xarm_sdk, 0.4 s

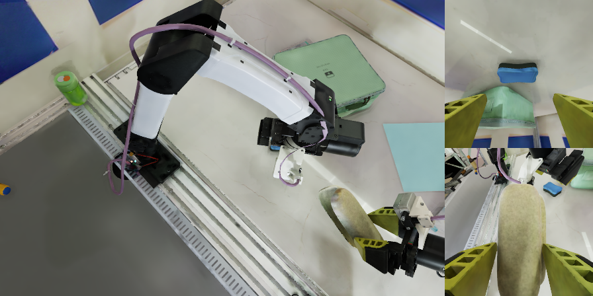R 181 -190 126, -21 81 -55, 96 6 -28, 62. L 259 59 66, 33 25 -91, -59 81 1, 93. Camera -89 -55 692, 31 30 -90, 71 -70 1
right.set_servo_cartesian([180.8, -189.6, 126.0, -153.0, -51.7, 71.6])
right.set_gripper_position(569)
left.set_servo_cartesian([259.4, 59.2, 66.4, 179.1, 24.5, -144.3])
left.set_gripper_position(847)

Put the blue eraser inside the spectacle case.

right.set_servo_cartesian([180.7, -189.6, 126.0, -152.9, -51.8, 71.5])
right.set_gripper_position(531)
left.set_servo_cartesian([264.0, 59.2, 32.5, 179.3, 24.2, -144.1])
left.set_gripper_position(850)
